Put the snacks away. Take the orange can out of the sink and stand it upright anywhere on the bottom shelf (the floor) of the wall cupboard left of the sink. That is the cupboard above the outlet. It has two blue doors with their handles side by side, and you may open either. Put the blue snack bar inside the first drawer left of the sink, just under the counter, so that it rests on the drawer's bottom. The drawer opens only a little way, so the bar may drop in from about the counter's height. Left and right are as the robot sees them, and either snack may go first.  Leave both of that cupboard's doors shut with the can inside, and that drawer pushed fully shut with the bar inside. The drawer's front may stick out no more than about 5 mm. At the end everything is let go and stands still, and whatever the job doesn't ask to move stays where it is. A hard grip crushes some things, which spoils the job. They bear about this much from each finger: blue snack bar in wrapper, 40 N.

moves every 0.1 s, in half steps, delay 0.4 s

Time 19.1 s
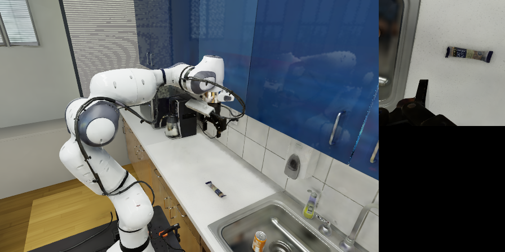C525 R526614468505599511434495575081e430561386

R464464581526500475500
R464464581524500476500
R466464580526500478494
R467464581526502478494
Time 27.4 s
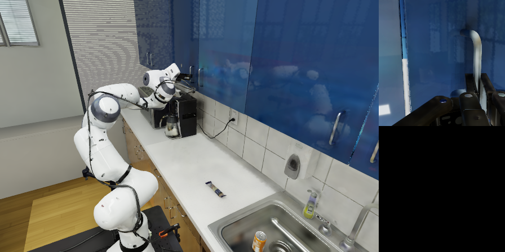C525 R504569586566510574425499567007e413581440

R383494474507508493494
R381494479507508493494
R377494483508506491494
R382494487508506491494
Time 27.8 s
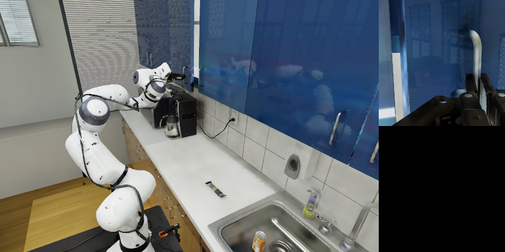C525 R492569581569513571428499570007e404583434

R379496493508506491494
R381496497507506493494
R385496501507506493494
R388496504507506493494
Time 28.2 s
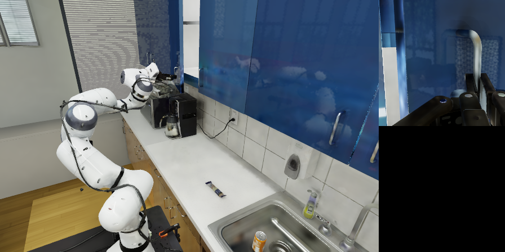C525 R478569578573513568432500573007e395587429

R390496508507506493494
R399496511505506494494
R411496511505506494494
R425496511505506494494
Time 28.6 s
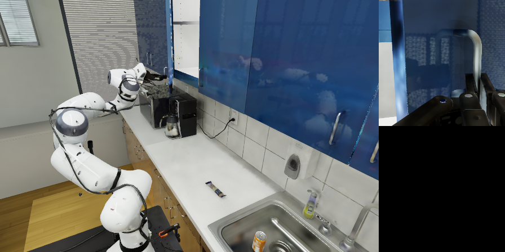C525 R463568577575512565434500575007e388593426

R452498508504504496494
R465498506504506496494
R473498503504506496494
R475498504504506496494
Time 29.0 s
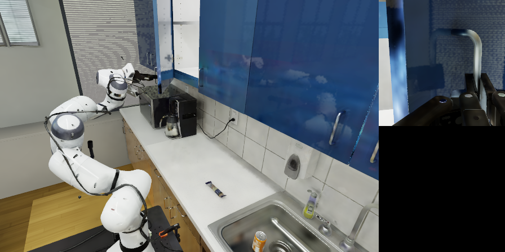C525 R449568579577511563436500577007e384597426

R475498504504504496494
R473498503504504496494
R472498504504504496494
R473498503504504496494
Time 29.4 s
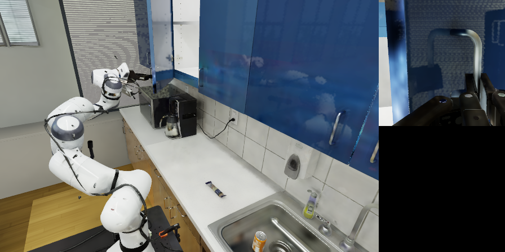C525 R443568580577511562437500578007e384599427

R473498503504504496494
R479498502504502496494
R484498499504502496494
R489498498504502496494
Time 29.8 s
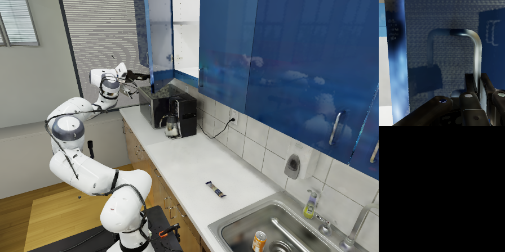C525 R440568581578511561438500579007e384600428

R491498498504502496494
R494498497504502496494
R494498497504502496494
R494498497504502496494
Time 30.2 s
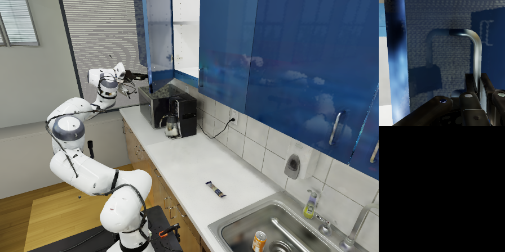C525 R438568581578511561438500579007e384600429

R498498496504502496494
R500498494
R503498494
R504498493
R505498494
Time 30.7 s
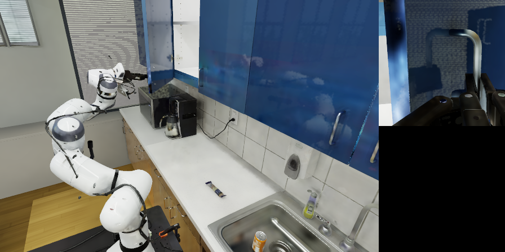C525 R437568582578510561439499579007e383602429

R505500494
R505500494
R505500494500500500520
R505500494500500500520
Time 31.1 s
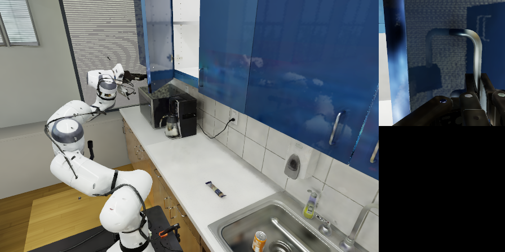C525 R437568582579508561439499579007e382604430

R504500496500500500519
R500506500499500501510
R499510504
R499508504
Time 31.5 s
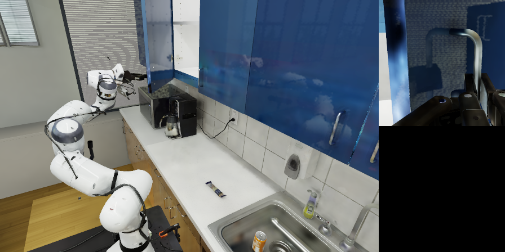C525 R437568581579508561439499579012e382604430

R500508506
R497506506
R497504506
R499502504
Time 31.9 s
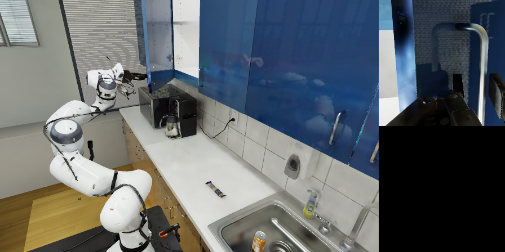C525 R437567580580507560440499580027e382604429

hold
hold
hold
hold
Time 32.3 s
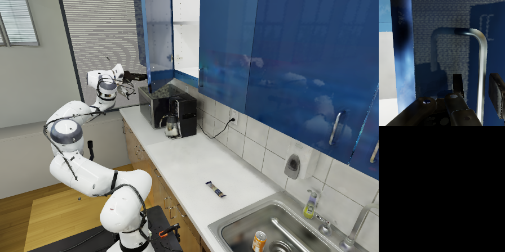C525 R437568580579508560440500580027e382604429

R477496484
R454494464
R438494449
R446502432496500504500
R466510421496502507500
R503526413492504512500
R533540411487504515500
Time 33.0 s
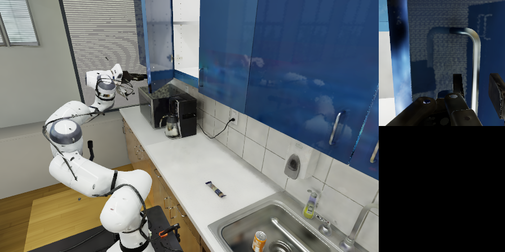C525 R434568580579508561439500579027e381604427

R550546413485504516500
R555552412483502519500
R555554412481500521500
R552556413481500521500
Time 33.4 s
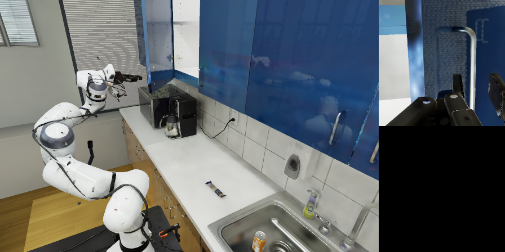C525 R428569571578511561439498579027e378603418

R553558415480498522500
R554560417481498524500
R554560420481498524500
R556564424483500525500
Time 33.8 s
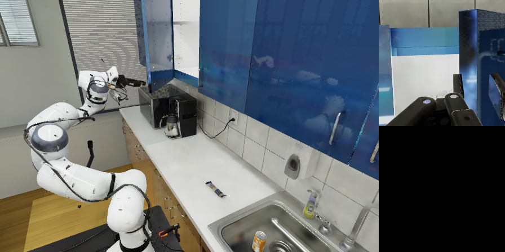C525 R435575560579521558441498581027e377599409

R556566427483500525500
R558566431486502525500
R559564432486502525500
R561564433486502525500
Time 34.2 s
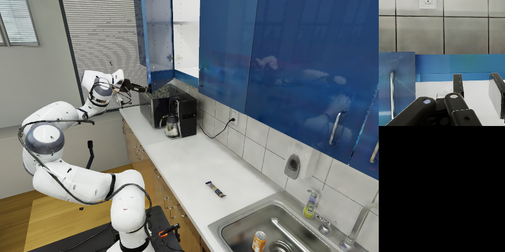C525 R443583549577532555442499582027e379594399

R559564435486502525500
R559564435487502526500
R558564436486502528500
R558564436486502528500
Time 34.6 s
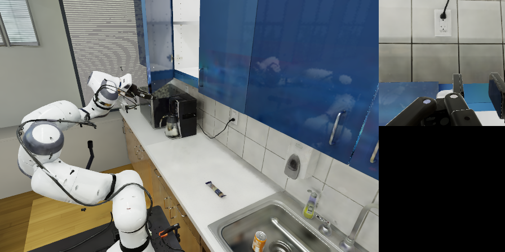C525 R452592541575544550445499583027e381590394

R558564436487502526500
R556564438489502527500
R556564438489502527500
R556562438489502527500
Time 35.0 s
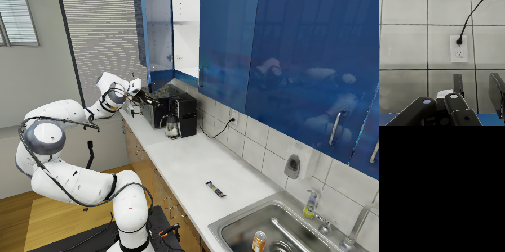C525 R462601533571554545448499585027e385586390

R556562438489502527500
R555562439489502527500
R554562441489502527500
R554562441489502527500
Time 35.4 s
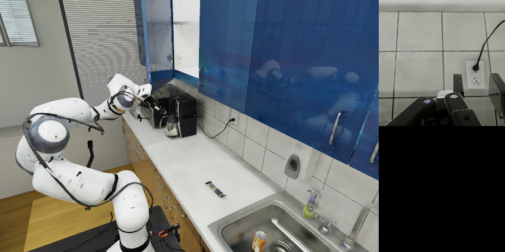C525 R471611526566564539450498587027e389582388

R551560441490502526500
R551560441490502526500
R551560441491504527500
R551558441491504527500
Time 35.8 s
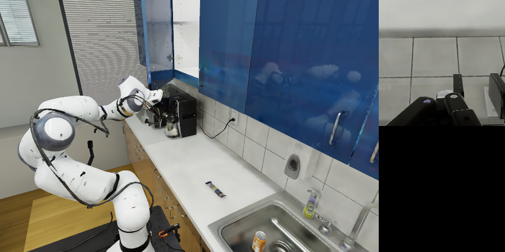C525 R481620518560573533453499588027e394578387

R552558442491504527500
R552558442491502527500
R554558444493502526500
R554558444493504523500
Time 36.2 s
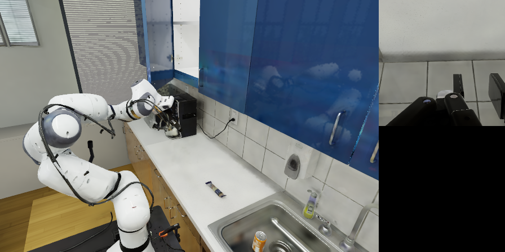C525 R489628511554580527456500590027e398574388

R557556443494504522500
R558554445495504520500
R560554443497502519505
R561554445499502516505
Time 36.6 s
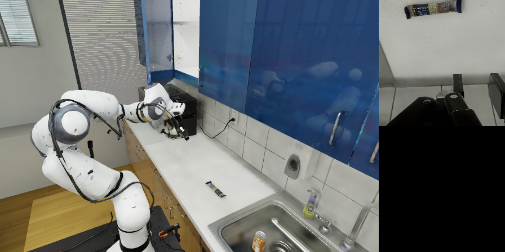C525 R498638504545587520458500591027e404570389

R561554448499502513500
R566554449502502510500
R566554449502502507500
R567552447503502506500
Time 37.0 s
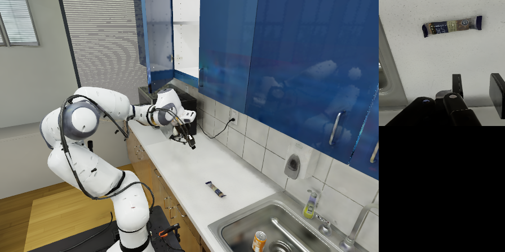C525 R507648495536592514461502592030e411566393

R568552446504502504510
R570552444504502501510
R571554443503500500507
R571554443503500500505
